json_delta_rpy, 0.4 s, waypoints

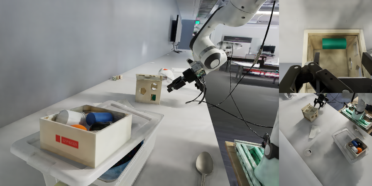R 439 -385 79, 76 12 -64, -15 99 1, 76. Camera 354 611 341, 24 -93 -29, -96 -27 7

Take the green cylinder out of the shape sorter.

{"arm": {"position": {"x": 2.3, "y": -4.7, "z": -7.9}, "rotation": {"roll": 0.1, "pitch": -3.8, "yaw": 0.1}, "grip": 0.87}}
